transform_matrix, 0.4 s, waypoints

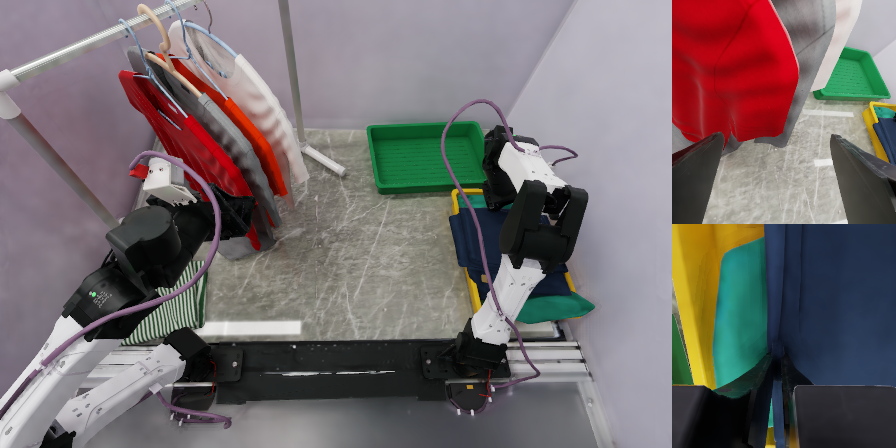R 385 -451 84, -3 -56 -83, -100 5 0, 9. L 228 189 340, 95 -25 -18, -15 -90 42, 87. Camera -124 10 855, 51 -2 -86, -2 -100 2
right matrix: -0.036 -0.999 -0.030 0.385 -0.825 0.046 -0.564 -0.451 0.565 0.004 -0.825 0.084; gripper: 0.009
left matrix: 0.268 -0.150 0.952 0.228 0.369 -0.896 -0.246 0.189 0.890 0.418 -0.185 0.340; gripper: 0.087

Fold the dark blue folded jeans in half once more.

right matrix: -0.022 -0.999 -0.025 0.372 -0.832 0.032 -0.553 -0.447 0.554 0.009 -0.833 0.115; gripper: 0.000
left matrix: 0.268 -0.151 0.952 0.228 0.370 -0.896 -0.246 0.189 0.890 0.418 -0.184 0.340
